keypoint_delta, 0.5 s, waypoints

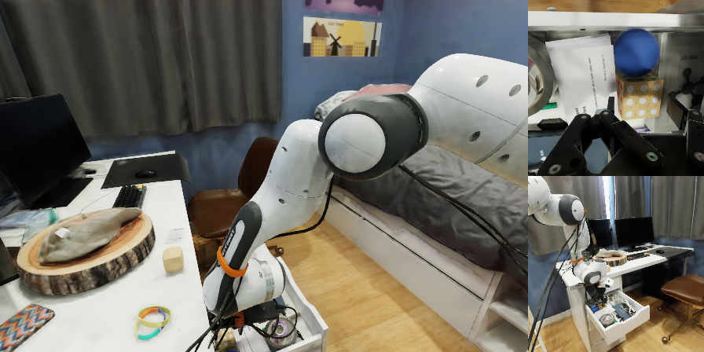R -120 698 497, -21 98 -8, -91 -22 -34, 68. Camera 524, -1 39 92, 100 2 0

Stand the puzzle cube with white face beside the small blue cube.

R492523500494498498502499502
